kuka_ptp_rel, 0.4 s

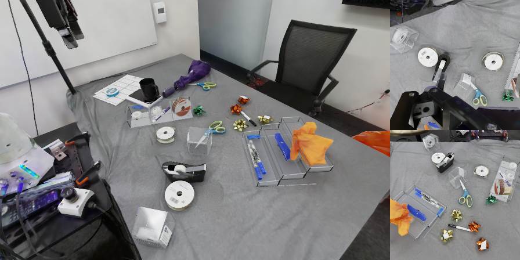R joints -13 -43 -9 -136 -10 98 -1, 307 -165 479, 4 -8 -100, 33 94 -7, 88. Camera 263 -724 617, 40 62 -67, 81 -58 -6

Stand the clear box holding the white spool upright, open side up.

PTP_REL {A1 0.32, A2 3.76, A3 -1.67, A4 -1.18, A5 -2.77, A6 1.38, A7 -5.24}
GRIP(43.9)
